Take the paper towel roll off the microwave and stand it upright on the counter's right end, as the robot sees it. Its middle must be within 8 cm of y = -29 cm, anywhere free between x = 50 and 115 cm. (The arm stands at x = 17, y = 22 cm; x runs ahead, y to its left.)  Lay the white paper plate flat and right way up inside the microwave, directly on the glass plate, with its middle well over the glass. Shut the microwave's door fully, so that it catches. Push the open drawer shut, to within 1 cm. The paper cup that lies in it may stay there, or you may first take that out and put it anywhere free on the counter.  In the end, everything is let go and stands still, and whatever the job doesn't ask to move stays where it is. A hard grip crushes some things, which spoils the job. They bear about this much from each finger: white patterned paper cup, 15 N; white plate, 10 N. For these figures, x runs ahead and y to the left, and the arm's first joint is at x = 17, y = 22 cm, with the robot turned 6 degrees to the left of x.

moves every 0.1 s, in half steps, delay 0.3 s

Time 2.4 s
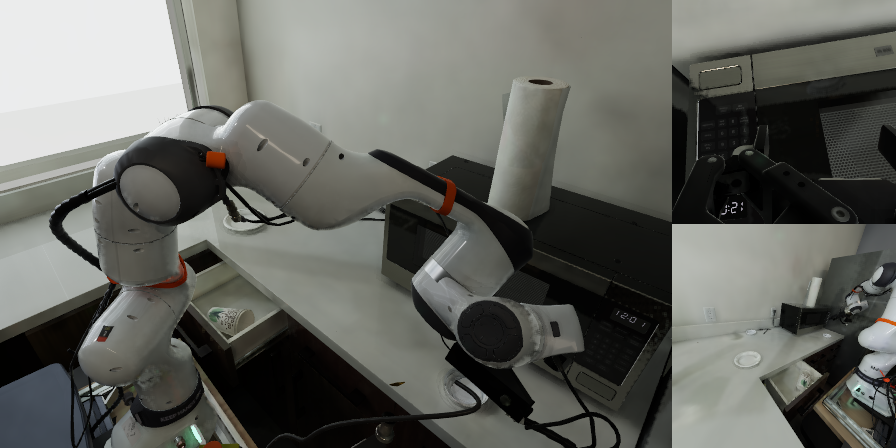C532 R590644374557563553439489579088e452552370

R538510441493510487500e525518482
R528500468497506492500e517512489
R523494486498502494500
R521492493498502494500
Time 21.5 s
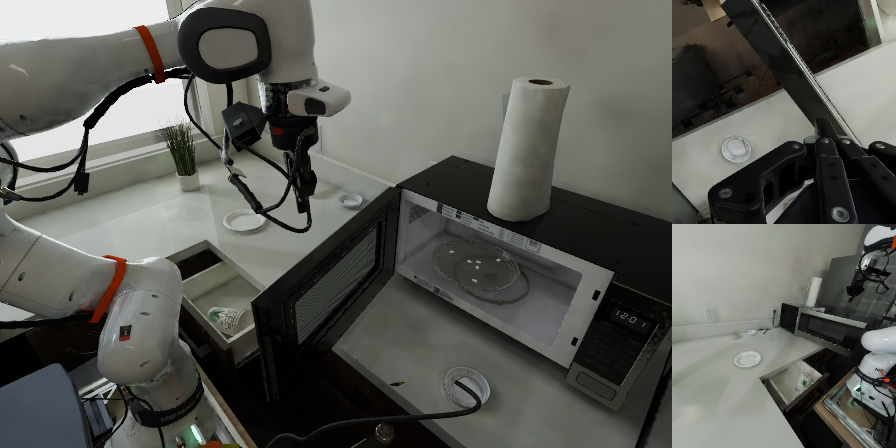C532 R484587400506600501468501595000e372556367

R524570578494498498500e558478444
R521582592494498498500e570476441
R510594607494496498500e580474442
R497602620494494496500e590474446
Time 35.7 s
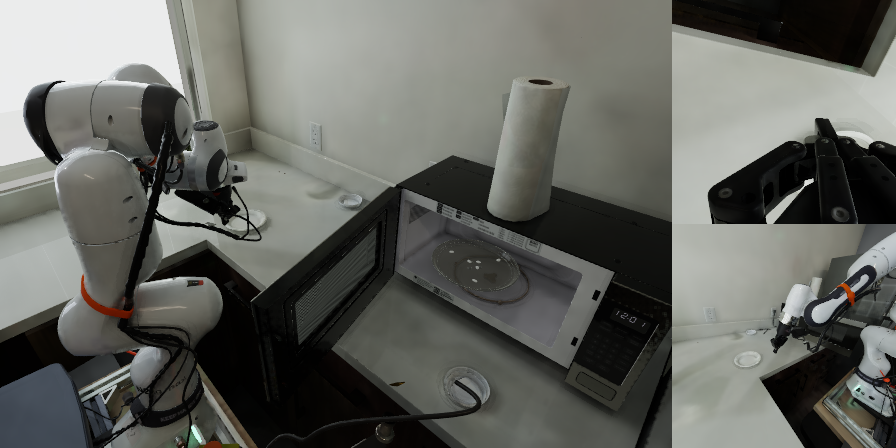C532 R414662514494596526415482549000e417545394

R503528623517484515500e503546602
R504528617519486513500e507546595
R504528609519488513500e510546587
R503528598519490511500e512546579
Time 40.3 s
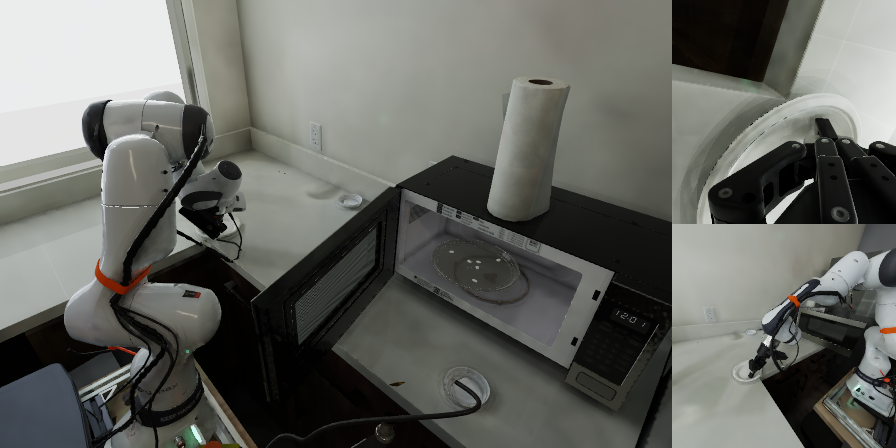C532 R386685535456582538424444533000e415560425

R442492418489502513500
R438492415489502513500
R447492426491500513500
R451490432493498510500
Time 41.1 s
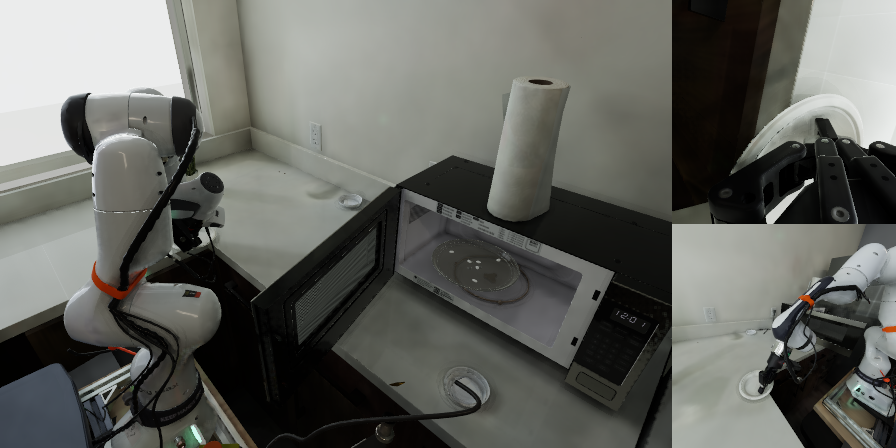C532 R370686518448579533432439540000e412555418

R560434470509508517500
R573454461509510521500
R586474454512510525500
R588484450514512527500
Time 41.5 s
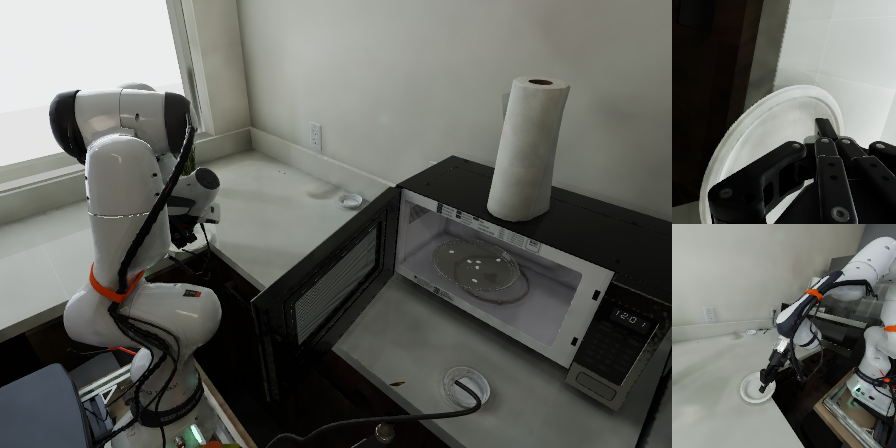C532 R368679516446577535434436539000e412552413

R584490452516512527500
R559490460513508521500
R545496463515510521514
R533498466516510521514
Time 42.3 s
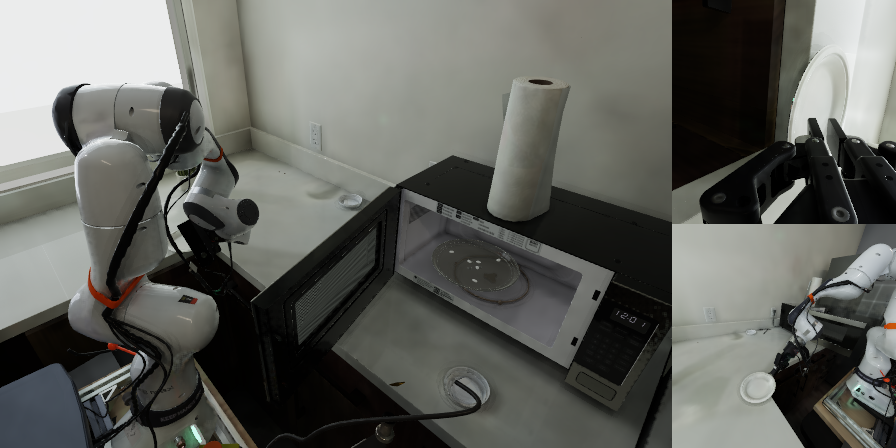C532 R389677508437558552454419536013e418548405

R509510483511510515517
R507514484509508515507
R509516487509508515500
R511516487509508515500
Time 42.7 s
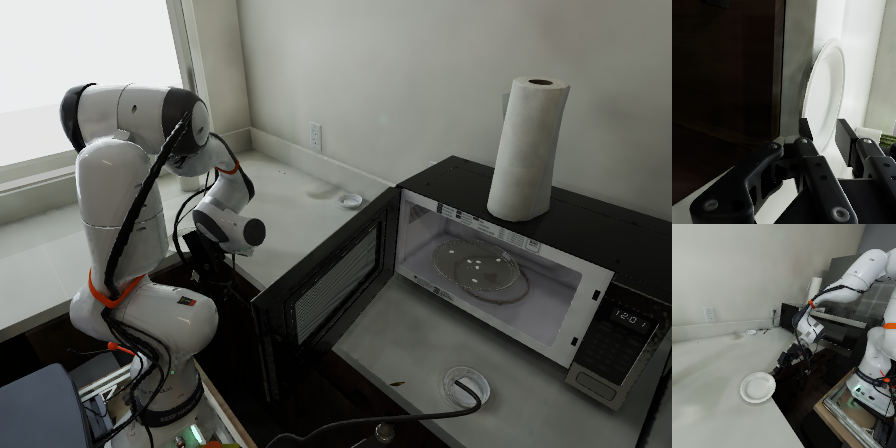C532 R393678506437550559462413533030e420549405

R509514489507508513500
R507510490503504508500
R503504492502502506500
R500500496
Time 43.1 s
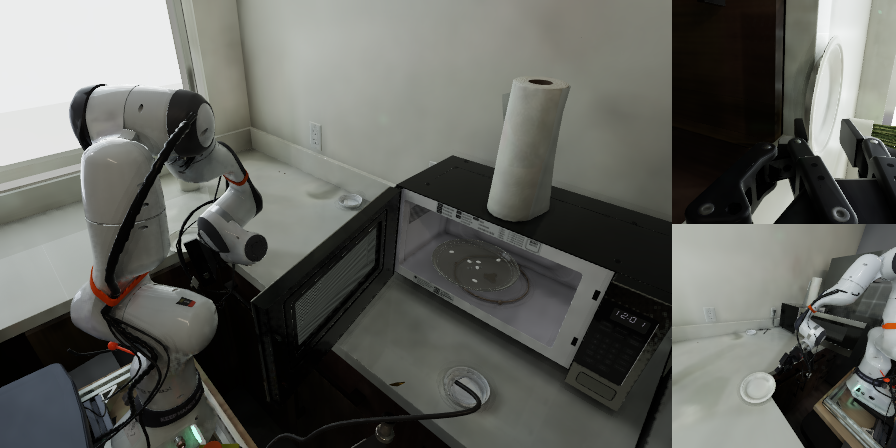C532 R394680504437543564468410530034e422550407

R498498496
R498498496
R500500494
R498500494
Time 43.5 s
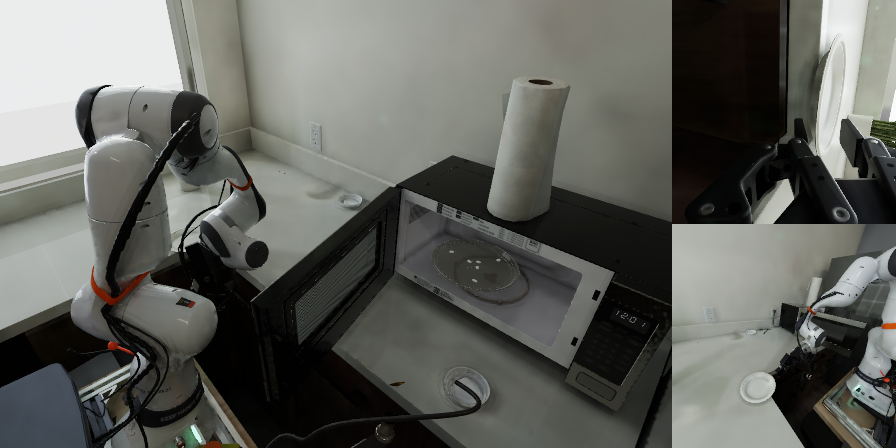C532 R394681504437542566470409529034e423550408

R498502496
hold
hold
hold
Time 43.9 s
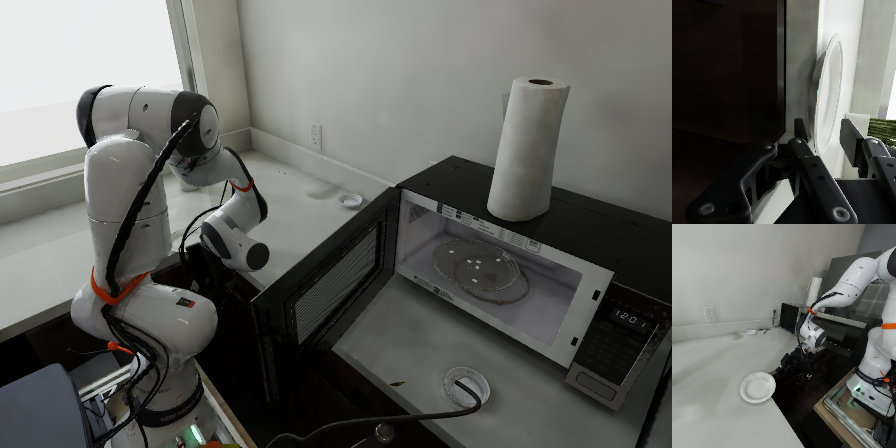C532 R395681504437540566472409529034e423550408

hold
R479512518
R461522537
R452530551
R452536557
R456540557
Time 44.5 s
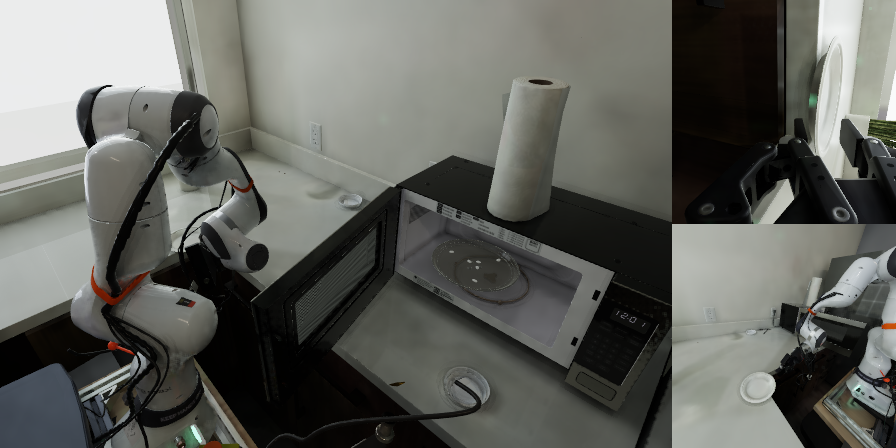C532 R393681504436540566472408529034e423551409

R462540555
R477532542
R488524531
R496516522
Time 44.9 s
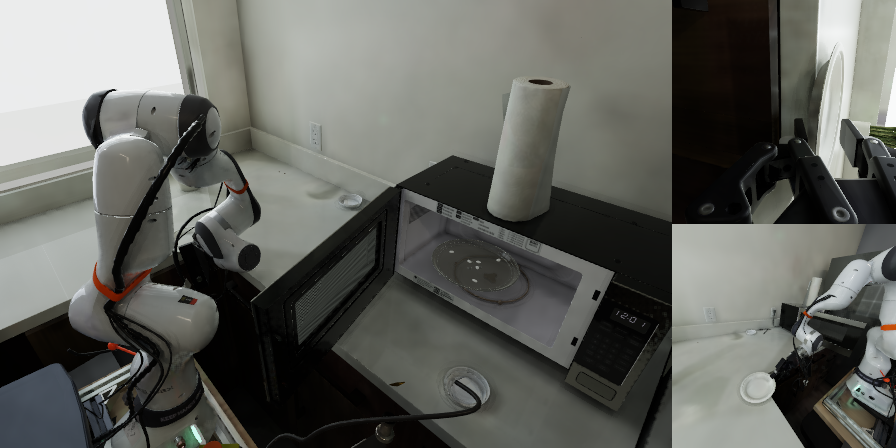C532 R386684509435538566474408528034e422554415

R501510516
R501506514
R501506512
R499504510498500496478
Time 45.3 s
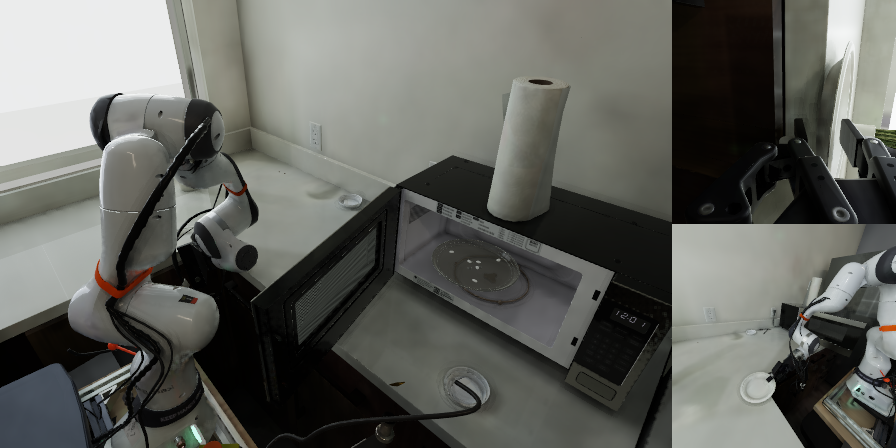C532 R384687512435538566474408528034e422556419

R500504506500500498478
R500504504500500500481
R502504500500502500491
R504502500
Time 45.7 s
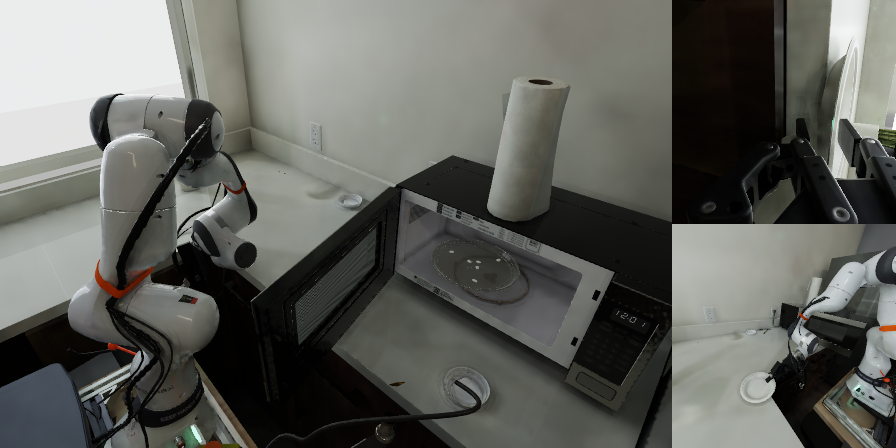C532 R384687514436540565472408529025e421556420

hold
R504498500
R502498500
R500498498
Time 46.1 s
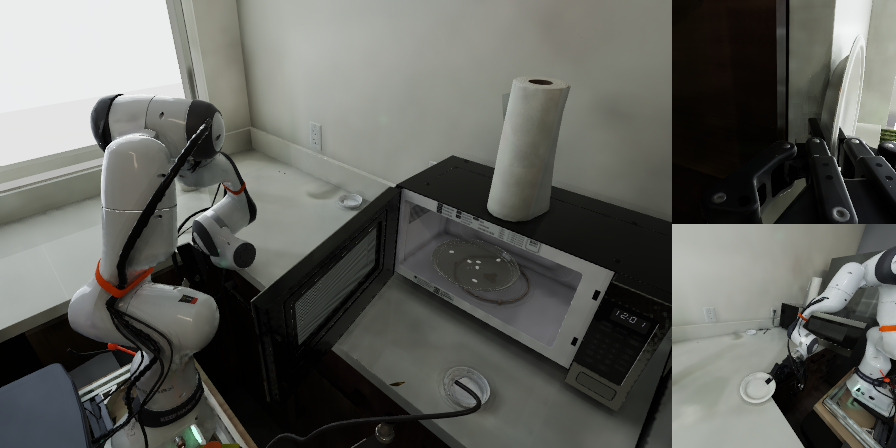C532 R384688514436541566472409529011e421557420

R500498498
hold
R500478498
R502458498
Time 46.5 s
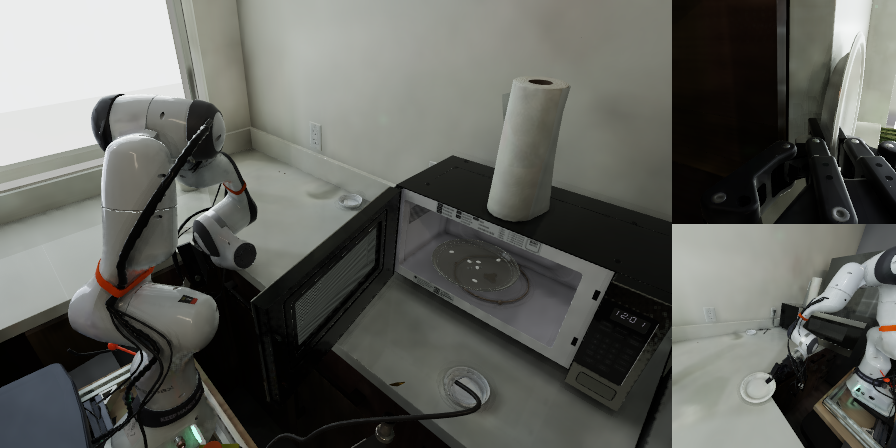C532 R384688514437540566472409529011e422556420

R516420501
R532388502
R544364497
R551352492
R553350484
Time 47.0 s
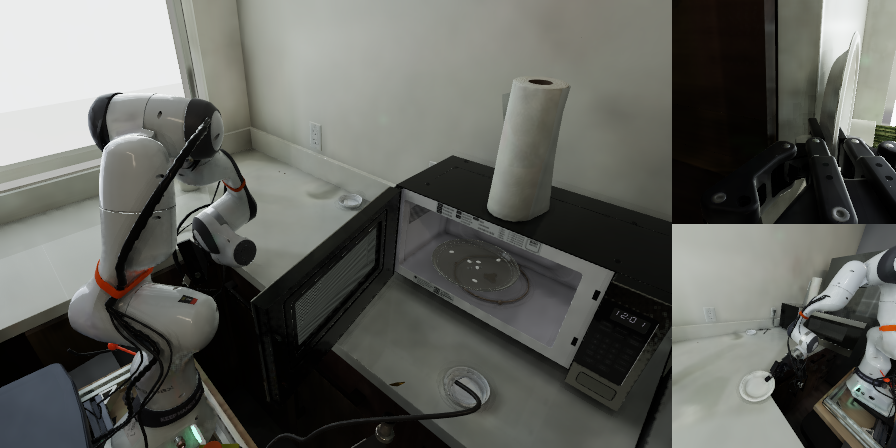C532 R385684516437540567472408528011e421555417

R552354478
R536398473
R518442471496498502500
R504480468494496502500
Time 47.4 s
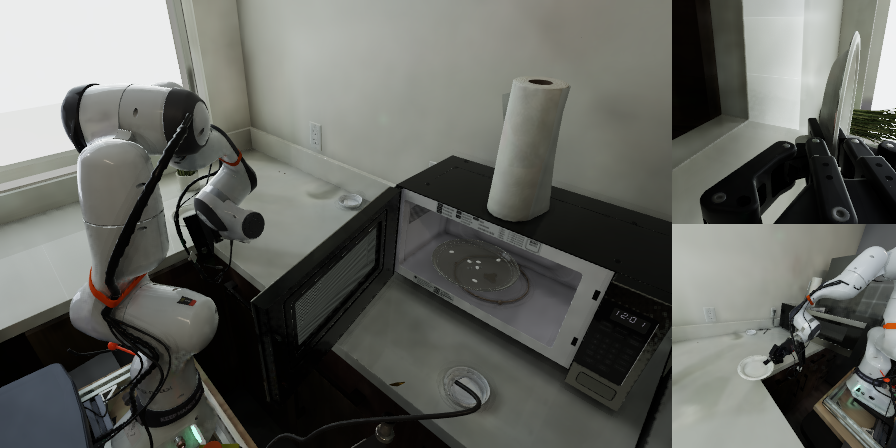C532 R393664520437539567472408527011e420548404

R498500472492496501500
R498504476494496504500
R499500480494496504500
R499498484
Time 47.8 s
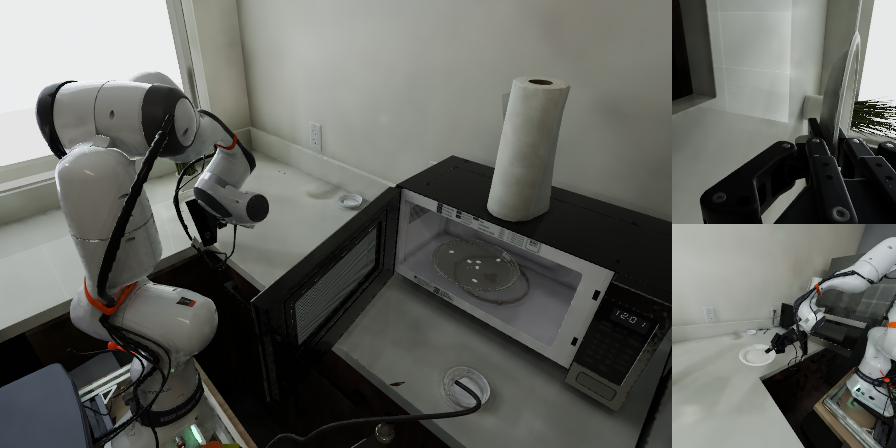C532 R396653519438539568471408527011e418545395

R497492488
R493490491
R492490495
R492494497
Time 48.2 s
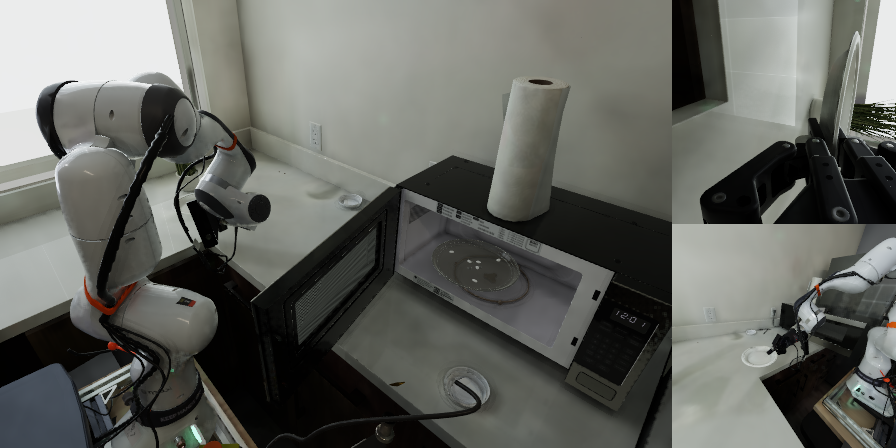C532 R397655517437541566471409529011e418545395

R496498500
hold
hold
hold
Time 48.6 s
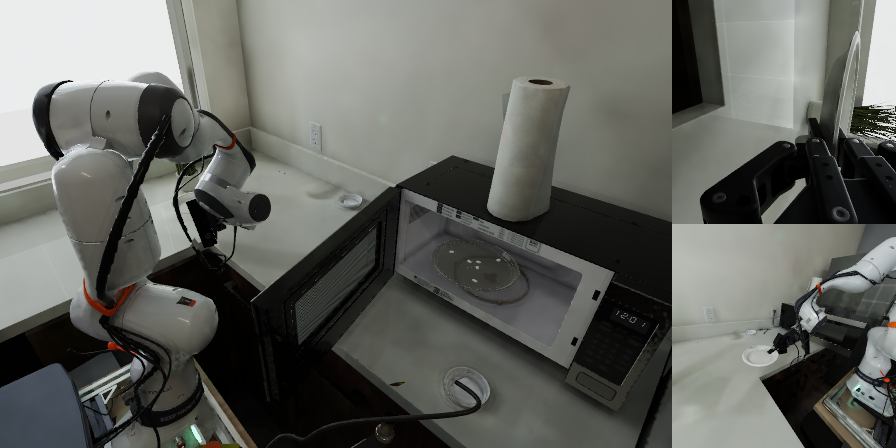C532 R396654516436540566472408529011e418545393

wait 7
R534470502500506498500
R570438505500512498500
R602404507500520500500
R620382509502524500500
R624374505502524498500
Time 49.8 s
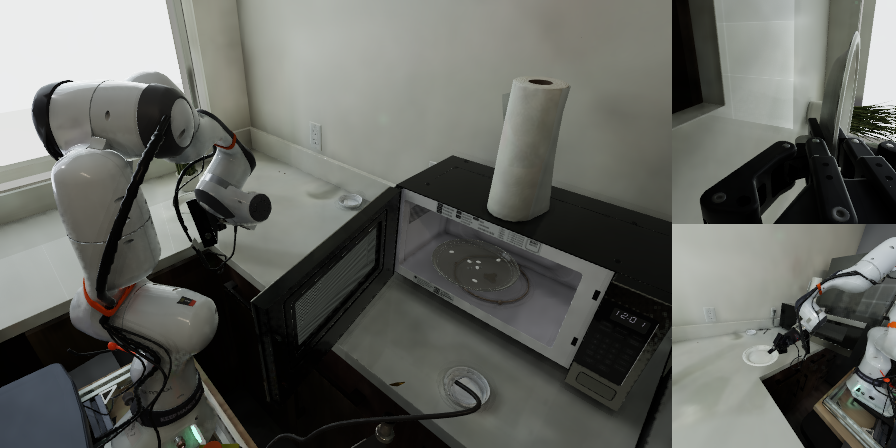C532 R398653516436540566472409530011e418545392

R624376503500524498500
R625382497500526498500
R625388493498528498500
R628396483498528498500
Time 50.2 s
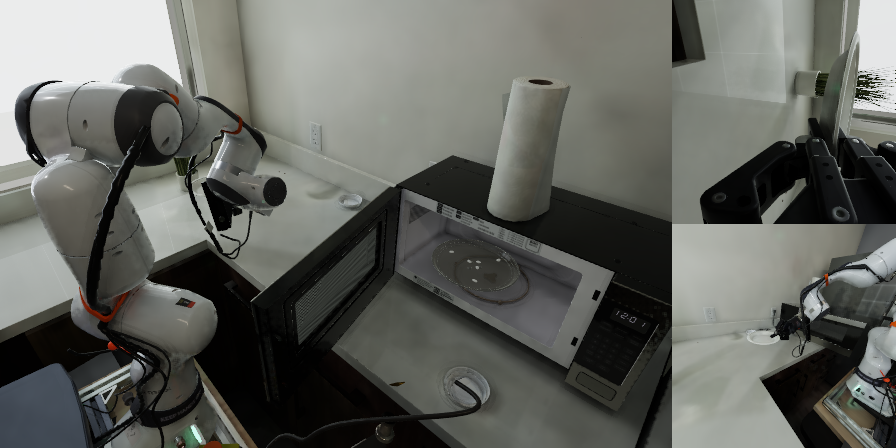C532 R414638517442539571476408531011e418543383

R628400475498530498500
R617414468500528498500
R603428465500524498500
R591440465500522498500
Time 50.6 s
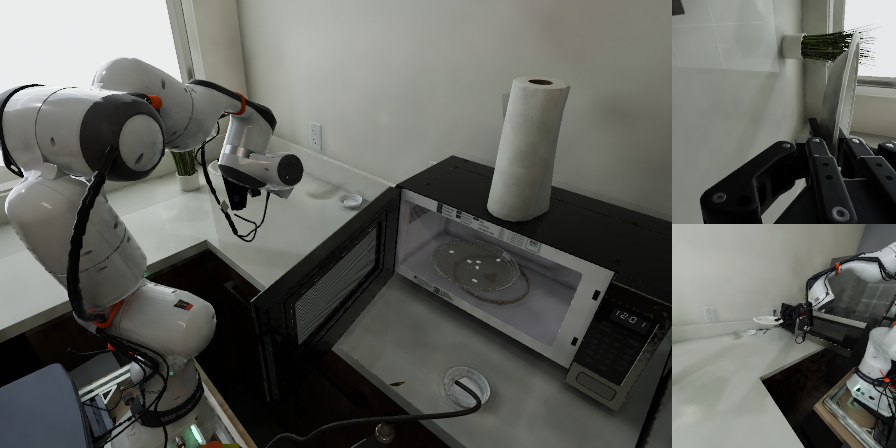C532 R432622515451540578480408534011e416543372

R566460473498518498500
R564464469498518498500
R567466461498518498500
R576462451498520498500
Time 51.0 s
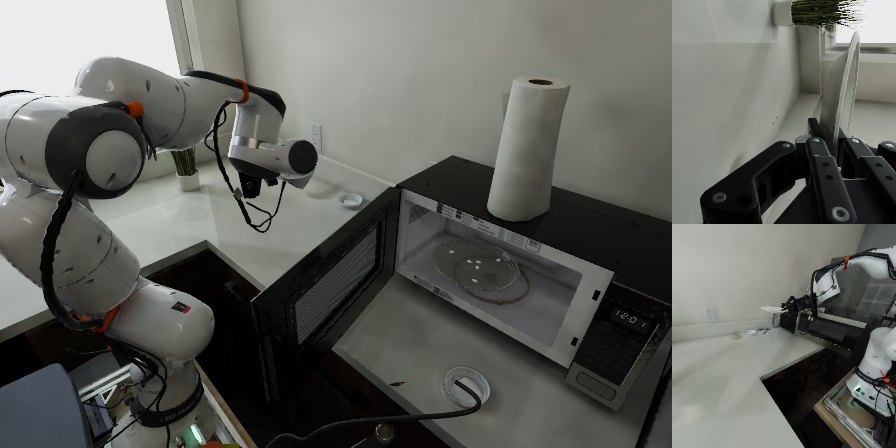C532 R447611510459539583484408536011e414543365

R563468458500518498500
R562470452500518498500
R562472446498520498500
R571470439498522498500
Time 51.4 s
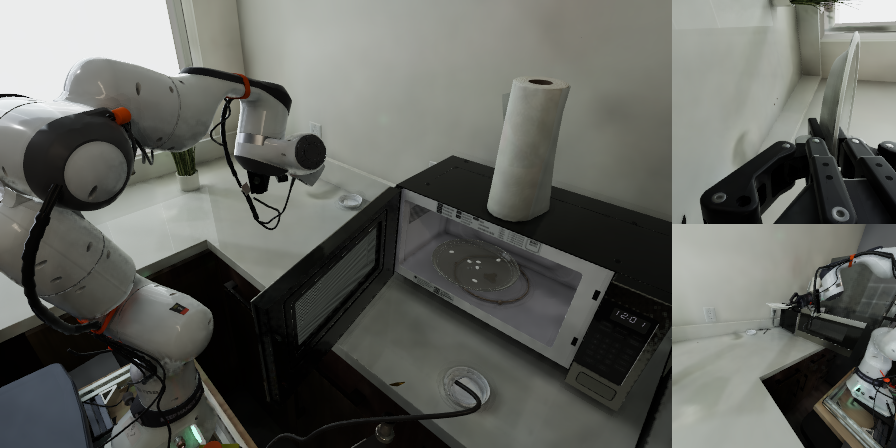C532 R456606506465540585486408537011e412544361

R558474448498518498500
R558474446500518498500
R560474444500518498500
R569472439500520498500
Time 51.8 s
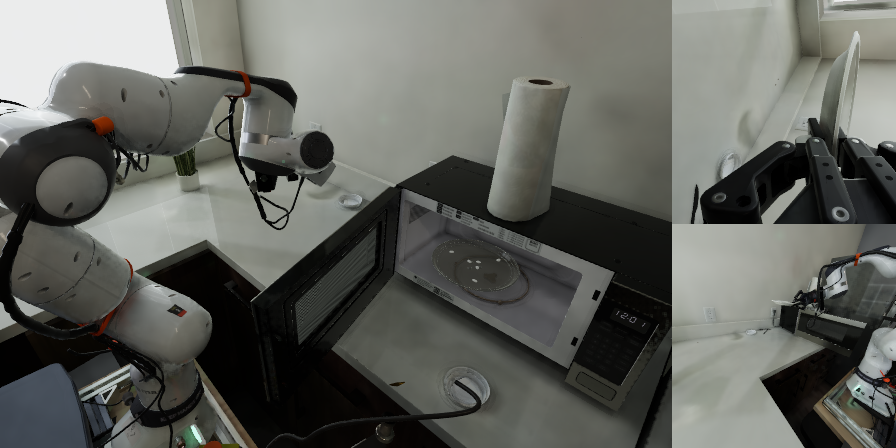C532 R465602499472540587489408538011e409545356

R556476448500518498500
R556474446500518498500
R558474444498518498500
R569472437498520498500
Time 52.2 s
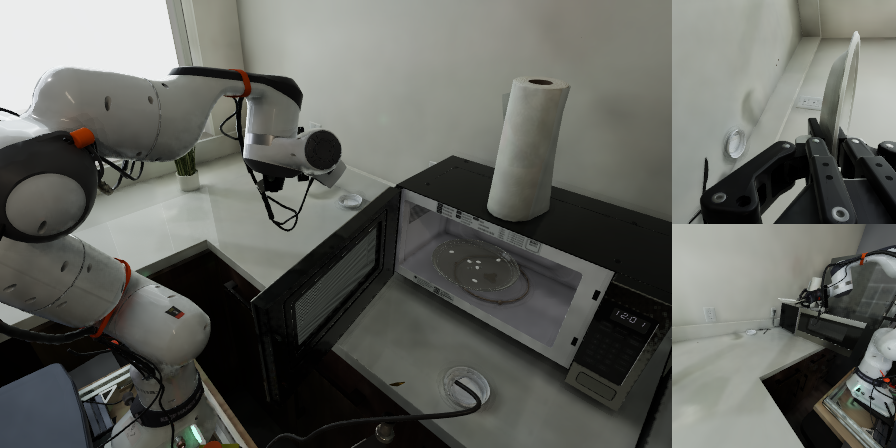C532 R473599493478540589491408539011e407546353

R556476448500516498500
R556474446500516498500
R558474442500516500500
R565474435500518500500
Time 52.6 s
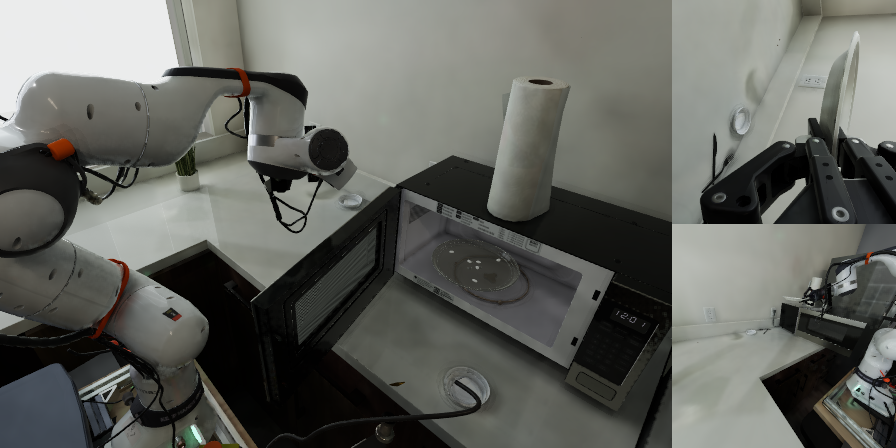C532 R483595484486540590494408540011e404548350

R552476448500514500500
R552474446500514498500
R554474442500514498500
R563474432500516500500
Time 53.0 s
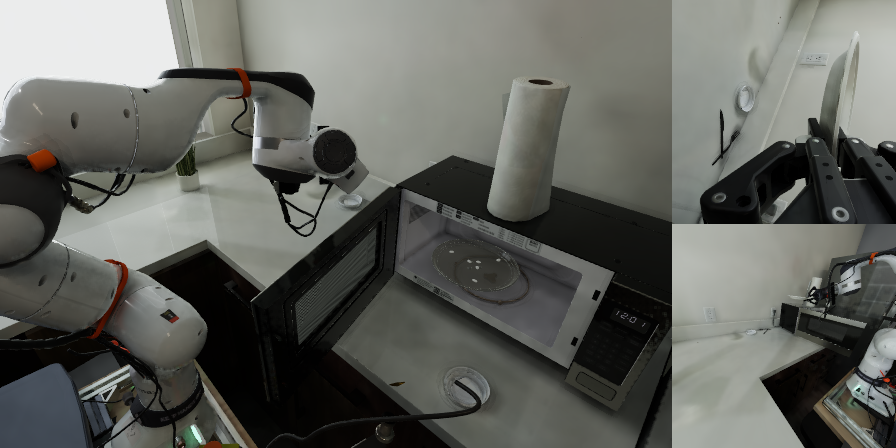C532 R492593476493540591498408540011e402549348

R552474446500514500500
R554474442500514500500
R557476440500514498500
R563476430500514498500
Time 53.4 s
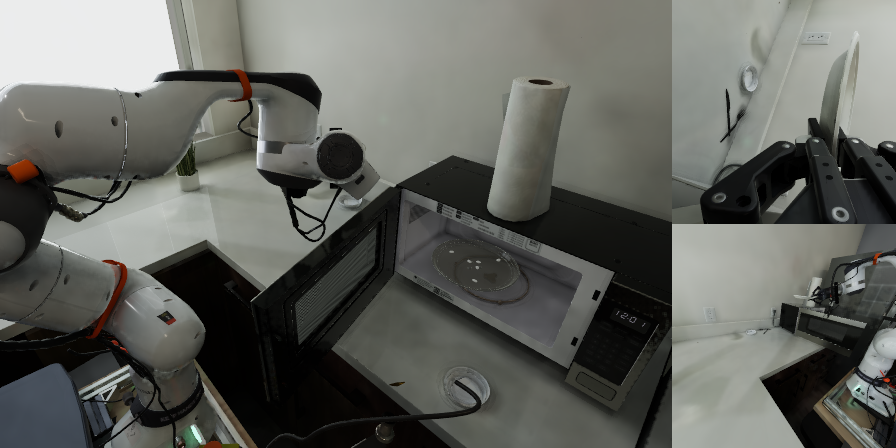C532 R500591467500540591500409540011e400549346

R550478444500512500500
R551478440500512500500
R553480436500512500500
R560482426500514498500
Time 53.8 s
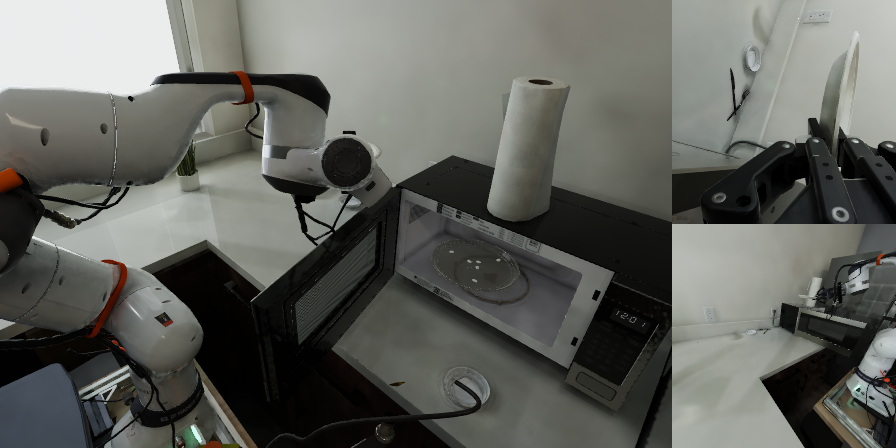C532 R507590458506540591503408540011e398550346

R549482439500510498500
R549484437500510498500
R551486434498510498500
R560488424498512498500
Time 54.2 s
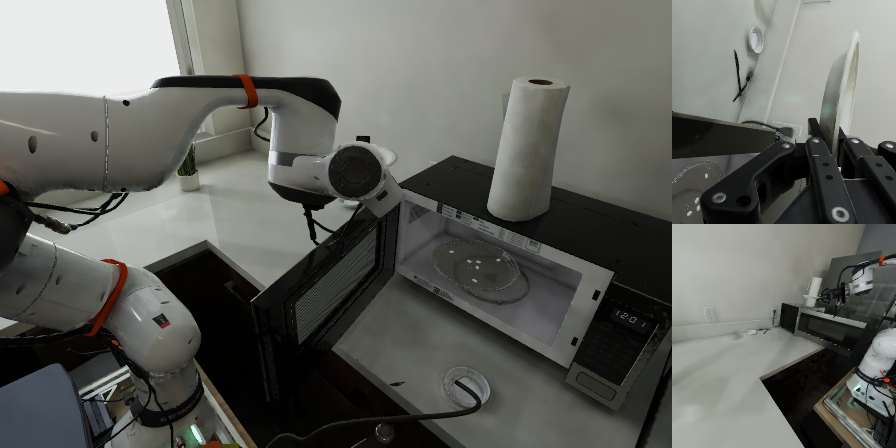C532 R514590448512540591506408540011e397550345

R551488440498510498500
R553490438498510498500
R557492434498510498500
R564494424498512498500
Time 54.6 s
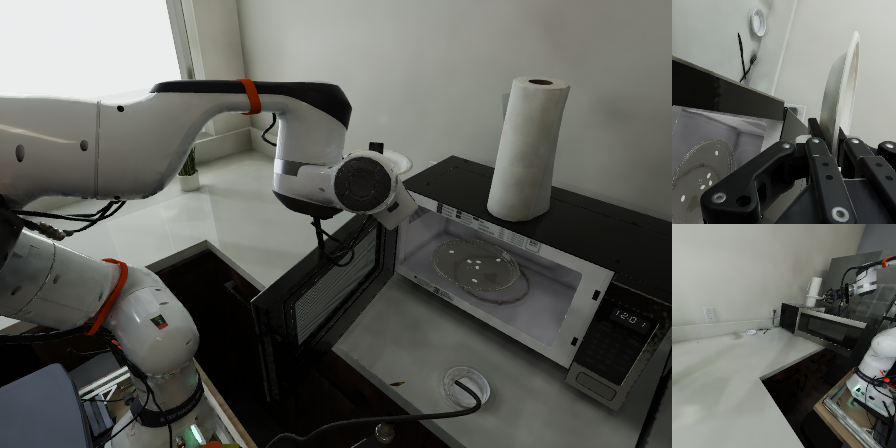C532 R521589438517540590508408539011e397551345

R555492438498510498500
R557492436496510496500
R559492432496510496500
R566494423496510496500
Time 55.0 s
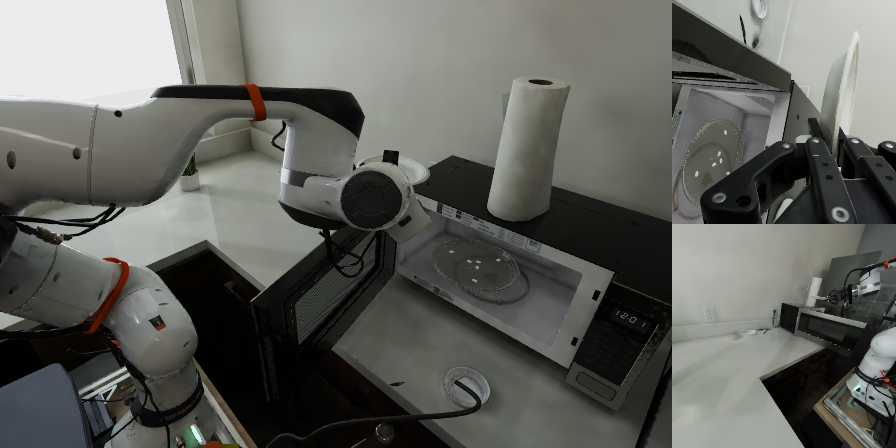C532 R527590429522539589512408538011e397551345

R555494436496508496500
R557494434496508496500
R559494430494510496500
R566494423494512494500
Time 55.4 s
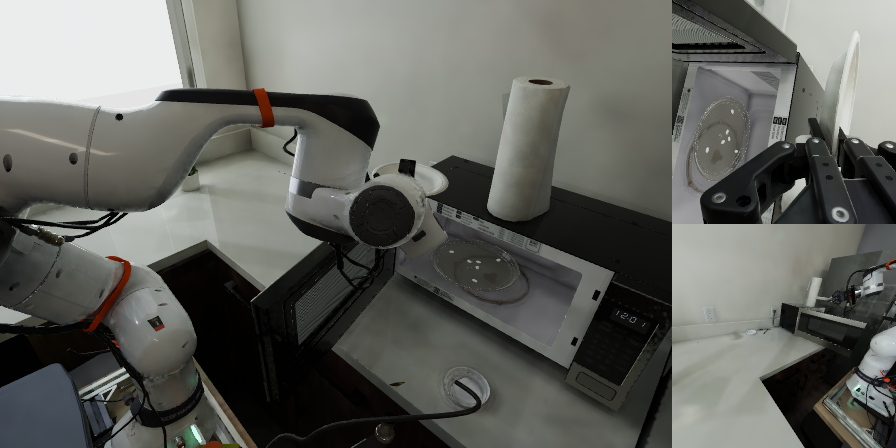C532 R533590420526539588514408537011e398550346

R557492436494508494500
R557498436496508496500
R561504432496510496500
R568508425496512496500
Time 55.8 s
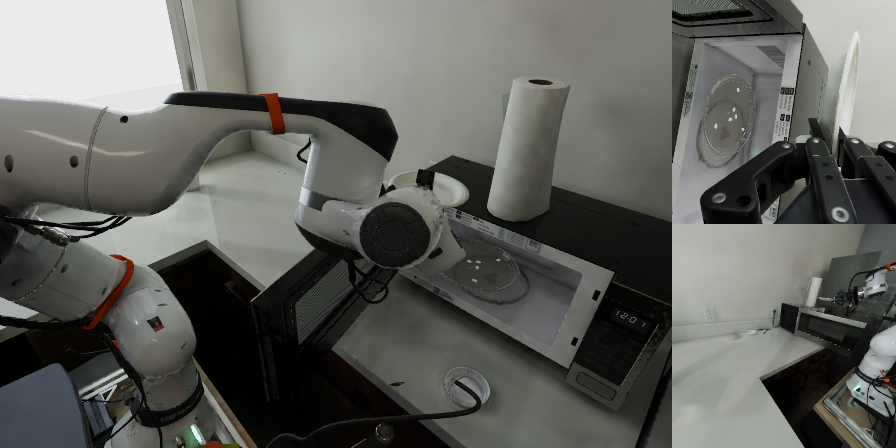C532 R539590410531539587516408536011e401549347

R559504440496510496500
R558516448496508496500
R561528456498510494500
R567542455500510494500
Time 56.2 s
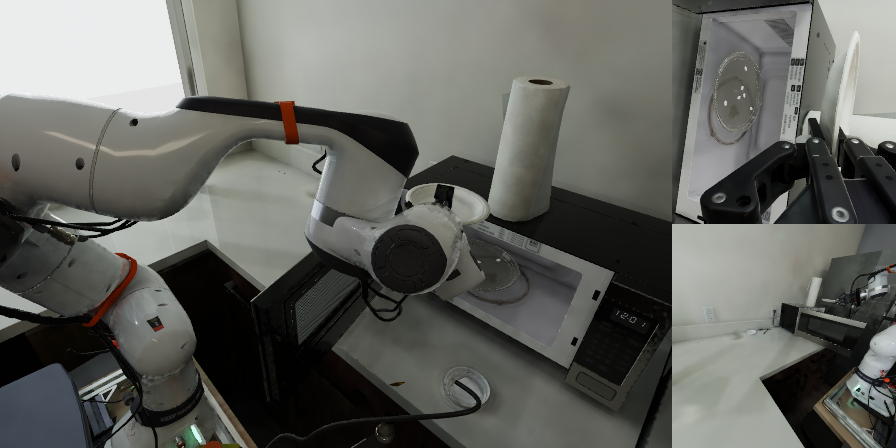C532 R546593399536540584519409536011e405548348

R558532468500508494500
R554542480498508494500
R551550494498506494500
R550564498499508492500
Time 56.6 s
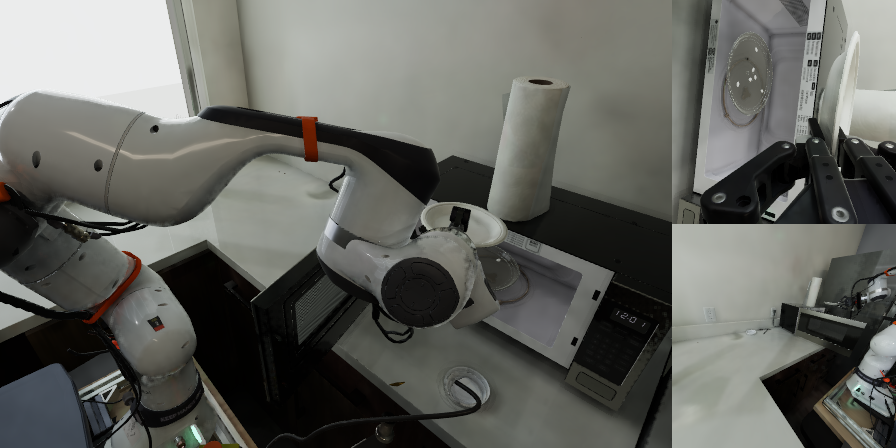C532 R551598392540541582521409536011e409547350

R544552497498506494500
R540562503498506494500
R535568509498506494500
R531578514501506492500
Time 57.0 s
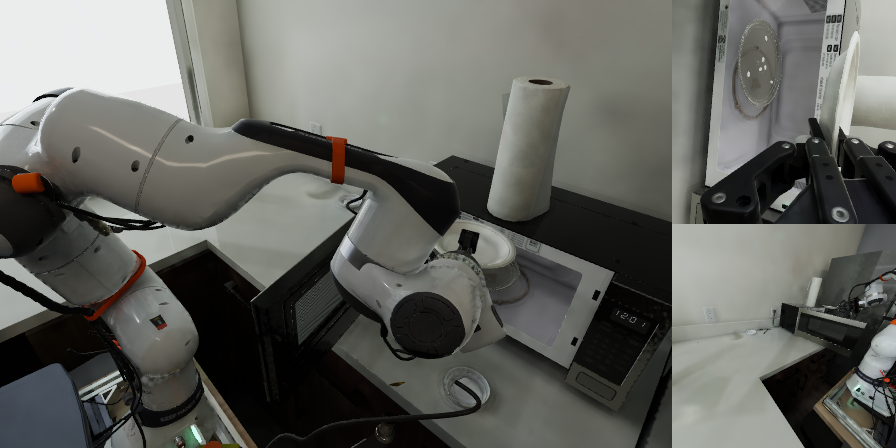C532 R556607389542541581522409535011e416546353

R527564512498506494500
R525568512498506494500
R527570512498506494500
R527576514500506494500
